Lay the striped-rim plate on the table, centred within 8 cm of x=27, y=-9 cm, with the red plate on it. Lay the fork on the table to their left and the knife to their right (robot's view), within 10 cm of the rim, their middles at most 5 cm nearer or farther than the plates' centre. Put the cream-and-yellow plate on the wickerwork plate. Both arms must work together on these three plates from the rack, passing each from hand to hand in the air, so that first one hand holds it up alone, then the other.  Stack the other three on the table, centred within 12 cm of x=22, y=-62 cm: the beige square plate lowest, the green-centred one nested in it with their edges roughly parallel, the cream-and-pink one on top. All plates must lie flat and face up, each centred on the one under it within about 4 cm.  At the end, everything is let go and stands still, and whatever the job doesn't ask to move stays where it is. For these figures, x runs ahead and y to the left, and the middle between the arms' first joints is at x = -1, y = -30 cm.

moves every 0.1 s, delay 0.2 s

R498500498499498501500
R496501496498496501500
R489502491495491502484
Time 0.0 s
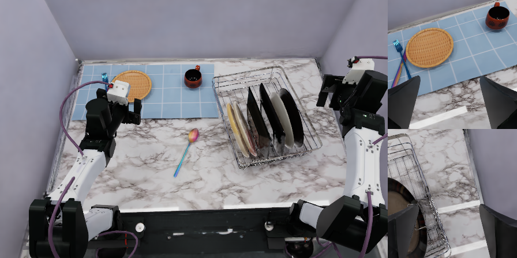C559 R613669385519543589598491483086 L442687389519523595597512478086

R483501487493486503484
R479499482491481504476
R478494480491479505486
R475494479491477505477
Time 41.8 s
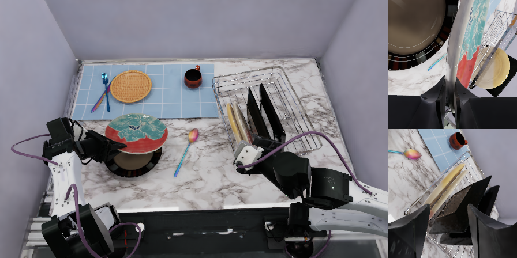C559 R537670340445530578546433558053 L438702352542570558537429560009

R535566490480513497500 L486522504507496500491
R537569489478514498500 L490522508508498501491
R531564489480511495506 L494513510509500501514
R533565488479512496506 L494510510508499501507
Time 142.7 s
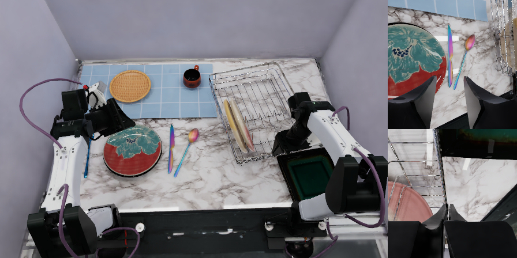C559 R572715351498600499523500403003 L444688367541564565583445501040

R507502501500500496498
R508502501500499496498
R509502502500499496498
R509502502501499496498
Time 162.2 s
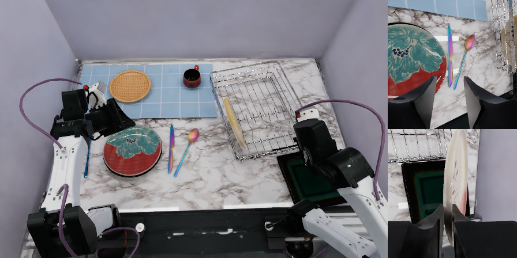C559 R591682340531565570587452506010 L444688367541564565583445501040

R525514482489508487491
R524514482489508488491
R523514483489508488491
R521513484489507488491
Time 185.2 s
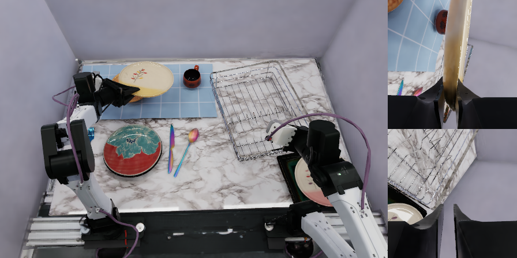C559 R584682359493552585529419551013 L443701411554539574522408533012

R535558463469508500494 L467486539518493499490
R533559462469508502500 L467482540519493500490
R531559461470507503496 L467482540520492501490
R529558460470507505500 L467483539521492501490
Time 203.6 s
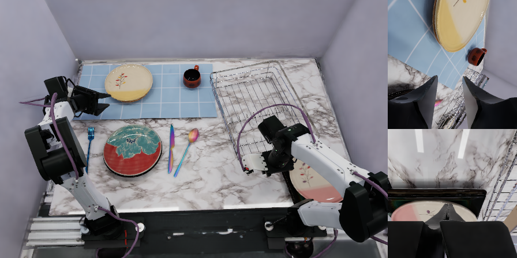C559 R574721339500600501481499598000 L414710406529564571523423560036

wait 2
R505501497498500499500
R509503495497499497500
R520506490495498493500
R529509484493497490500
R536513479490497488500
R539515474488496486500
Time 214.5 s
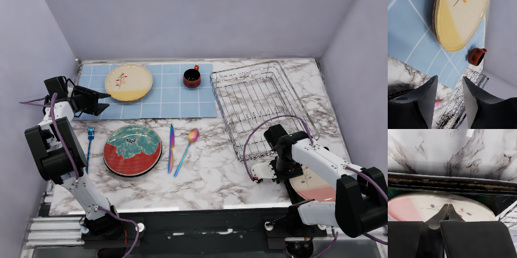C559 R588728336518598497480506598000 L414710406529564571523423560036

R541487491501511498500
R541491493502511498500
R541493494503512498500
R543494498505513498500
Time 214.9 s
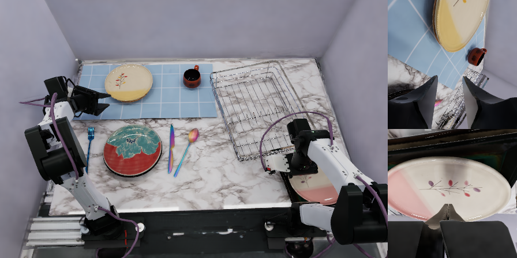C559 R600724337517599500497501600000 L414710406529564571523423560036

R543495502506512499500
R538495503506511499500
R533500503504508499500
R526504503503505499500
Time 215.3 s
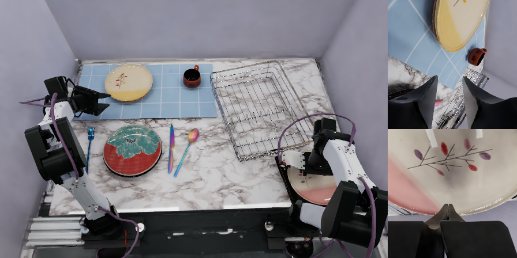C559 R613723336516599502515495599000 L414710406529564571523423560036

R519508501502503500500
R515508499
R508507498
R503508495
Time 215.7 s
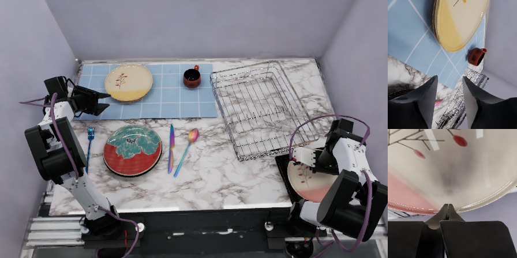C559 R621724337516599505522492597000 L414710406529564571523423560036

R500509491497500500500
R497511488495501502500
R494512485494501503500
R493512484494501504500
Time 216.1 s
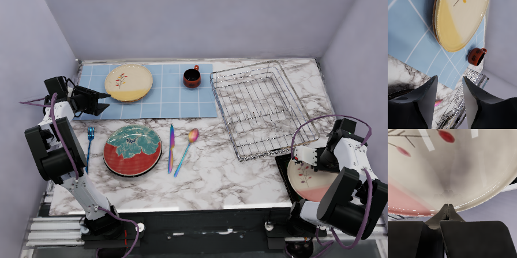C559 R622725340516598508521488597000 L414710406529564571523423560036

R491511483494501504500
R490510482494501505500
R489510481493501505500
R487510481493501506500
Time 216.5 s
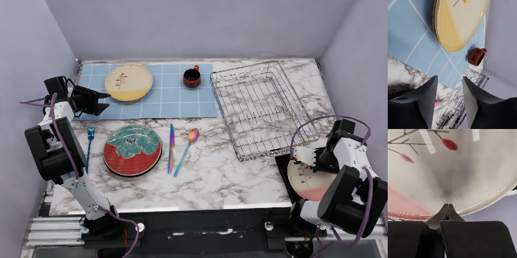C559 R621726339514599507521490597000 L414710406529564571523423560036

R486510480493501506500
R484510479493501506500
R486510479493502505500
R486508480493502504500
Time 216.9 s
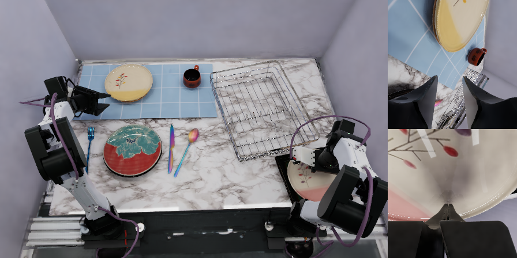C559 R620727340511599508521490597000 L414710406529564571523423560036

R486507482493502503500
R486506482493502502500
R486506481494503502500
R487506480494503502500
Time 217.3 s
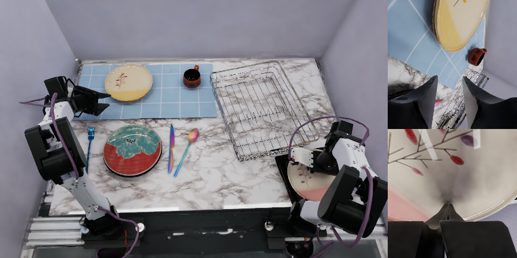C559 R618728339508599507521491597000 L414710406529564571523423560036

R488506480494503502500
R489506480494503502500
R491506480493503502500
R492506480493503502500
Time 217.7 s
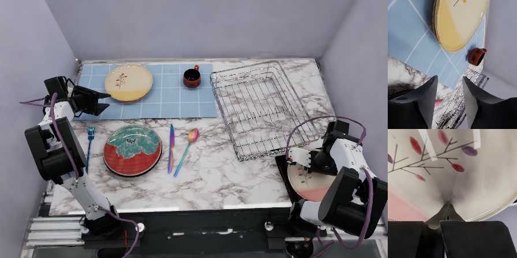C559 R616728339508599507520491598000 L414710406529564571523423560036

R492506480493503502500
R493506480493503502500
R493506480493503502500
R494506482494502502500
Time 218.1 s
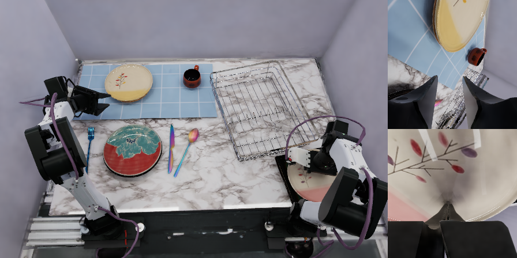C559 R615728339508599507521491597000 L414710406529564571523423560036

R494505483494502502500
R495505485494501502500
R495505486494501502500
R496505488494501502500
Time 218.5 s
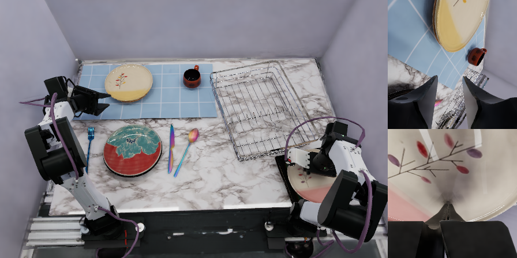C559 R615728338509599507522491597000 L414710406529564571523423560036

R496505489495500502500
R496505489495500502500
R496505490495500503500
R496503490495500502500
R497502491496500502500
R498497493497500501500
R499492495498500500500
R497489497498498498500
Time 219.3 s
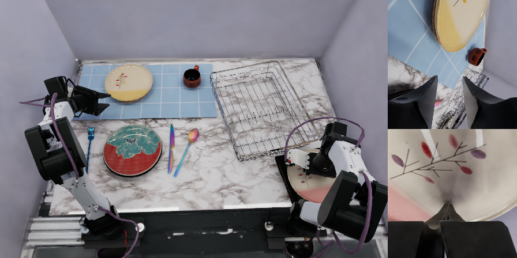C559 R615728337509599506522492597000 L414710406529564571523423560036

R496486502500495496500
R487486505499490494500
R480487506498485493500
R474490504496483492500
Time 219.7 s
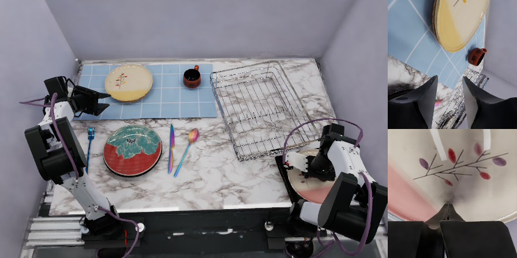C559 R611728333506600499520500598000 L414710406529564571523423560036

R471494500495482492500
R470495498494483491500
R469495498494483491500
R472495499495485492500
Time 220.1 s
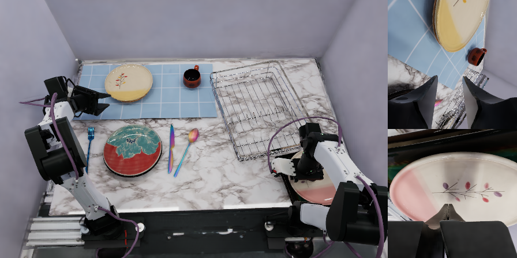C559 R602727332510599493502507600000 L414710406529564571523423560036

R475497499495487493500
R485499503498492494500
R492500507501496496500
R498501510504499498500
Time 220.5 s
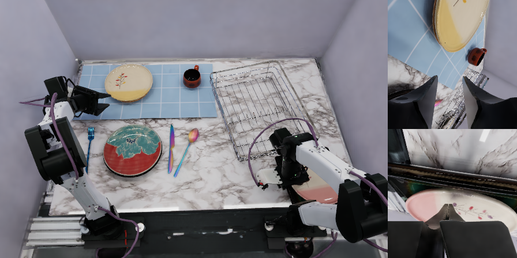C559 R590727327519597484479520596000 L414710406529564571523423560036

R501503511505500498500
R500505512506499500500
R499506514506499501500
R496507517507499503500
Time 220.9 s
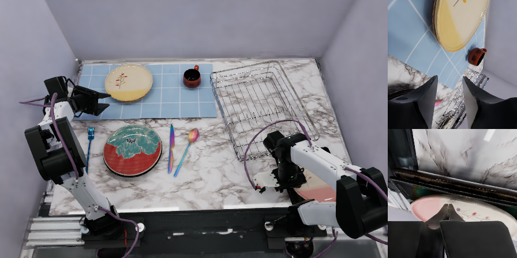C559 R589728325521596481479524595000 L414710406529564571523423560036

R494508518507499504500
R493509517507499505500
R492510517507500506500
R490510516506500508500
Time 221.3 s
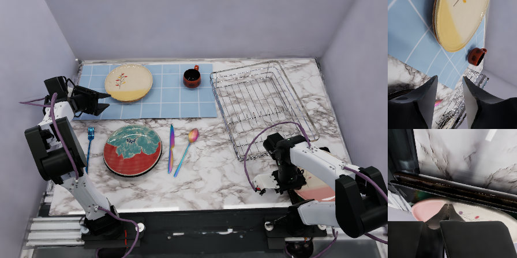C559 R589730324522596480479524595000 L414710406529564571523423560036

R487511515505500509500
R485511513504500511500
R483511512503500511500
R481512511503500512500
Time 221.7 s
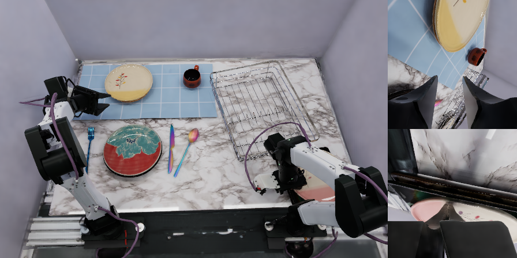C559 R590730324523596481480524595000 L414710406529564571523423560036

R480512510502500513500
R478511509502501515500
R477511508502501516500
R475511507501501516500
R473512506501501517500
R471511506501501517500
R470511505501501517500
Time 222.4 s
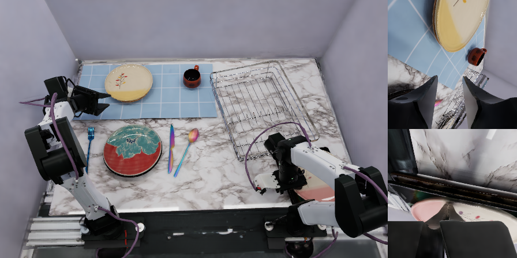C559 R590730324522596481481524595000 L414710406529564571523423560036

R468512505500501517500
R467512505500502518500
R466512504500502518500
R464511505501502519500
R464511505501502519500
R465512505501502519500
R466512505500502519500
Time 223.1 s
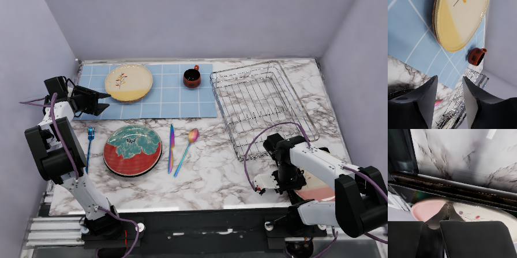C559 R590730324523596481481524595000 L414710406529564571523423560036

R467511506500502519500
R468511506501502518500
R468510507501501518500
R471510509502501516500
R473509510503500514500
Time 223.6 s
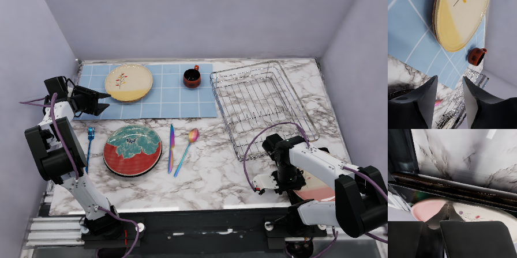C559 R589730324523595481481524595000 L414710406529564571523423560036

R476508512503500513500
R478508513504499511500
R481508515505499510500
R483507516506498508500
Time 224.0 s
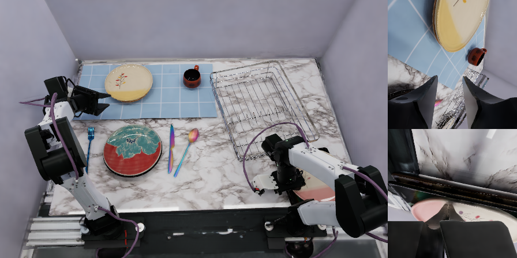C559 R589730324523595481481524595000 L414710406529564571523423560036

R484507516506498508500
R484507517506498508500
R484507517506499508500
R484508516506499508500
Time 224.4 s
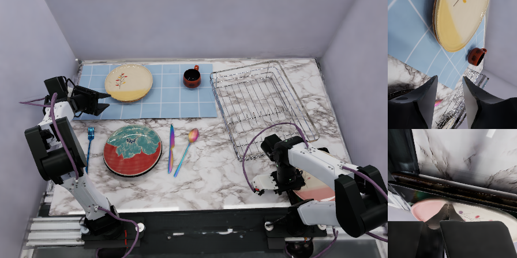C559 R589730324524595481480524595000 L414710406529564571523423560036

R485509516506499508500
R485509516506499509500
R500500500500500500500
hold
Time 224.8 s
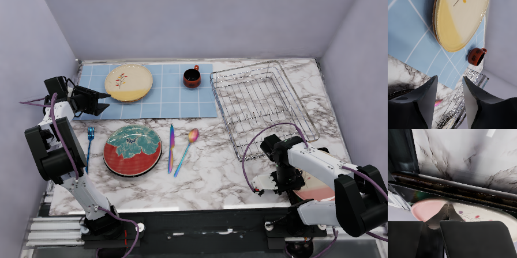C559 R589730324524595481480524595000 L414710406529564571523423560036

hold
R498500503
R496500505
R496500506
R496500506
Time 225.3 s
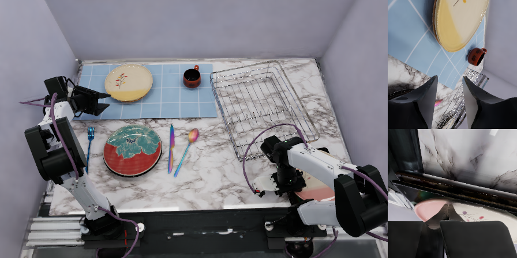C559 R590730322526594480481526595000 L414710406529564571523423560036

R496500506
R496500506
R496500506
R496500505
R497500505
R497500505
R497500505
R498501504
R499501503
R500501503
R500501503
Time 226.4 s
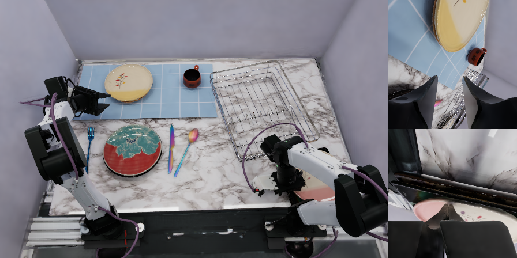C559 R589730323524595480481525595000 L414710406529564571523423560036

R500501503
R499501503
R499501502
R499501502
R500501502
R500501502
R500498502
R501495501
R501487501500500499500
R503479500
R501467505500500499514
R501458507500500499508
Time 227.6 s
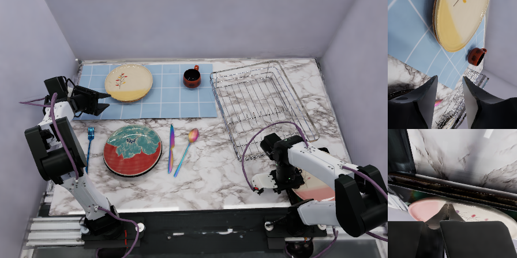C559 R588729326523596483480521596000 L414710406529564571523423560036

R497452514501499502515
R494450518501500503506
R491453523501500505515
R489458526500500506510
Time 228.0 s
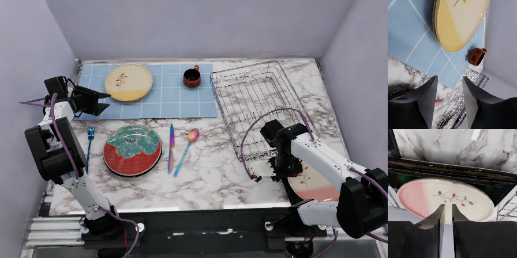C559 R583719335516598492477512597012 L414710406529564571523423560036

R492472521498500504508
R496483513497500503500
R500491505496500501500
R502493501496501500500
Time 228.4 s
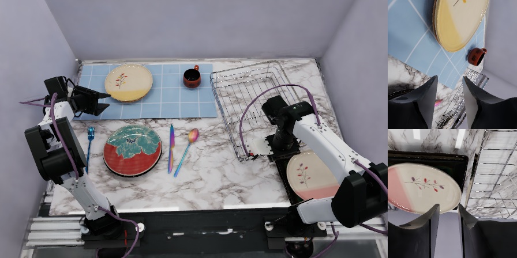C559 R576707349506600501475501597025 L414710406529564571523423560036

R503493501497501499500
R504494499497502499500
R505495499497502499500
R506496499497502499500
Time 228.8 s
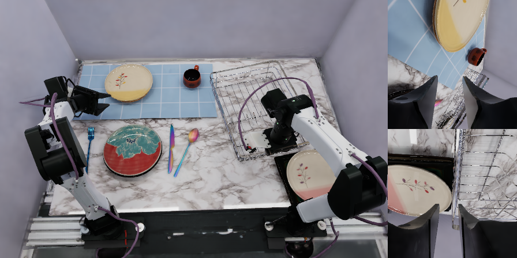C559 R574705353503600501474499596026 L414710406529564571523423560036

R506496500498502499500
R505497500498502498500
R505497500498502498500
R506497498498502498500
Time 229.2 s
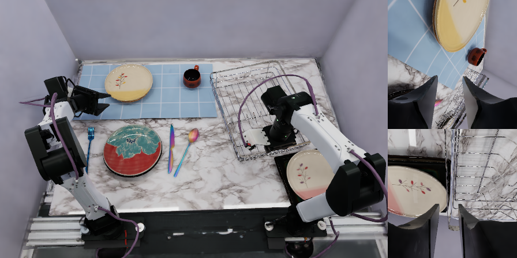C559 R573705355501600501473499596026 L414710406529564571523423560036

R507497496498502498500
R507496494498502497500
R508496494498502497500
R508496494498502497500
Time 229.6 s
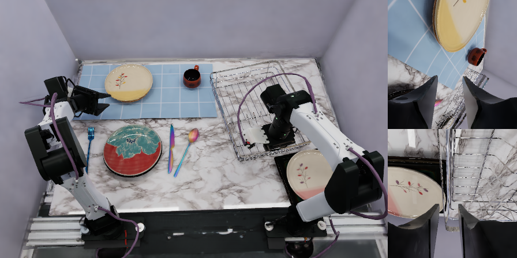C559 R572705356500600501473499596026 L414710406529564571523423560036

R508496494498502497500
R508497493498502497500
R507497493498502497500
R506498494498502497500
R505498496
R503499498
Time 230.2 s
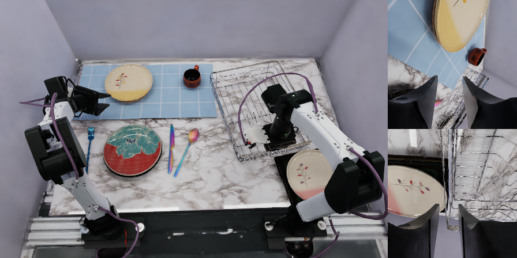C559 R573705355501600500474500596026 L414710406529564571523423560036

R502499499
hold
hold
hold
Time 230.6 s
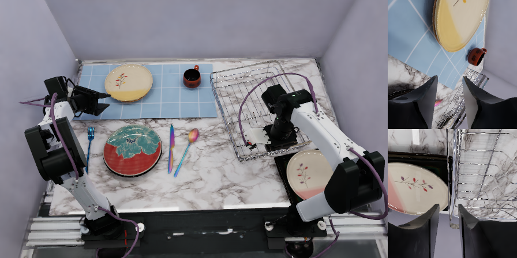C559 R574704355503600499474502597026 L414710406529564571523423560036

hold
R499503501
R499506501
R499514502501500502500
R498522502
R498528501501500503500
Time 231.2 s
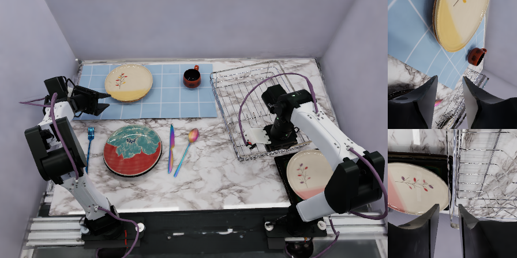C559 R574704355503600499475502597026 L414710406529564571523423560036

R497529502501500503500
R497523504502500503500
R496517504502499503500
R495512503501499503490
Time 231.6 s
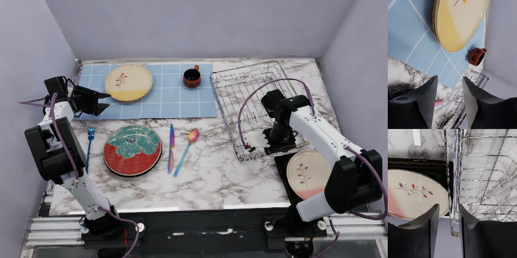C559 R575711354503600499476502597026 L414710406529564571523423560036

R496510501500499503490
R496509499500499503493
R497509498499499503500
R496509497499498502500
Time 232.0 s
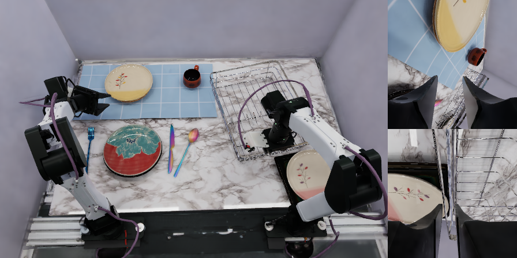C559 R575712356502600501477499597017 L414710406529564571523423560036

R496508497499498502500
R497506498499498502492
R497503499499499502492
R497501501500499501495
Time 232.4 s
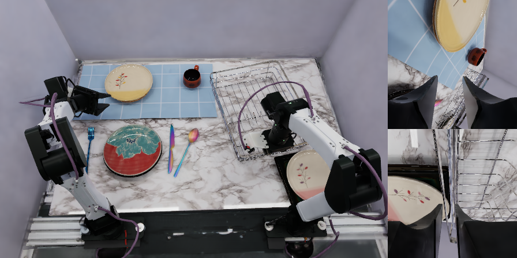C559 R575714355501600501477500597015 L414710406529564571523423560036

hold
hold
hold
R499501501500499501493
R499501500500499501493
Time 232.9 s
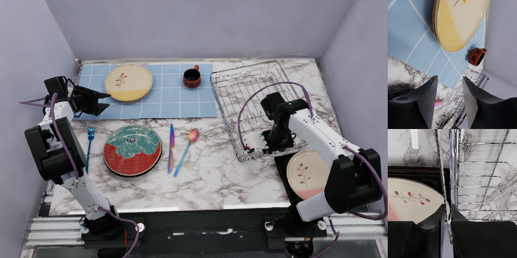C559 R574714355501600500477500597008 L414710406529564571523423560036

hold
hold
hold
hold
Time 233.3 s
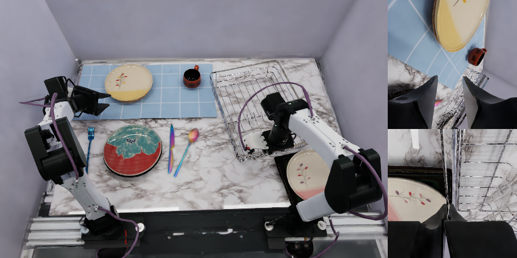C559 R574714355500600500476500597003 L414710406529564571523423560036

hold
R499501498499500500498
R499501496
R499502493497500500498
R499503491496500500498
R499503488495501500498
R499503487494501501498
R499503486494501501498
R499504483494501501498
R498504482494501501498
R498504480493501500498
R498504479492501500498
R498504478492502500498
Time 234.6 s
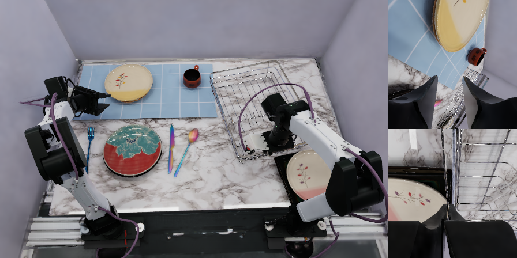C559 R574714354500600501476499597003 L414710406529564571523423560036

R498504477492502500498
R498504477492502500498
R499504479492502500498
R499504481492502500498
